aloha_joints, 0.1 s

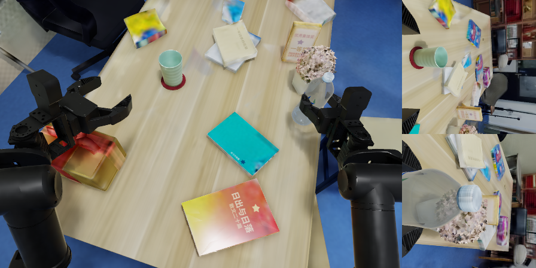R joints -33 -18 17 -85 -22 40 9, 702 -161 118, 86 35 -38, 37 -93 0, 65. L joints -1 11 29 -147 -1 70 -45, 474 335 246, 93 -25 -27, -26 -97 1, 94. Camera 160 24 750, 44 14 -89, 31 -95 0
[-0.011, 0.184, 0.501, -2.560, -0.012, 1.216, -0.786, 1.00, -0.575, -0.311, 0.302, -1.486, -0.376, 0.696, 0.161, 0.69]

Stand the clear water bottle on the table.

[-0.011, 0.184, 0.501, -2.560, -0.012, 1.216, -0.786, 1.00, -0.573, -0.311, 0.303, -1.484, -0.376, 0.688, 0.161, 0.50]
